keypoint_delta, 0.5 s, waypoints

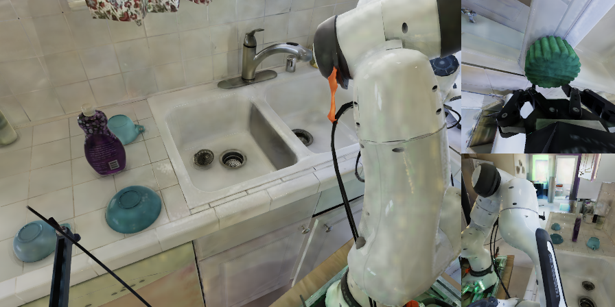R 627 625 783, 39 82 42, -71 -2 70, 68. Camera 659, 0 71 70, 100 0 0

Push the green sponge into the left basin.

R441506471486512440537514466
